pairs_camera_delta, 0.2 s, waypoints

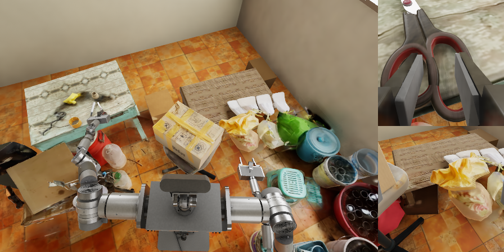R 395 231 1349, 2 -61 79, 100 6 3, 80. L -717 -90 1644, -11 -36 92, 99 -13 7, 21. Camera 1440, 2 -48 -88

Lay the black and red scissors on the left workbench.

R: rotation rx=-0.1 ry=+0.0 rz=+0.0 | L: position x=+5 y=-13 z=-35 rotation rx=-0.4 ry=+0.3 rz=+2.5 grip=+40
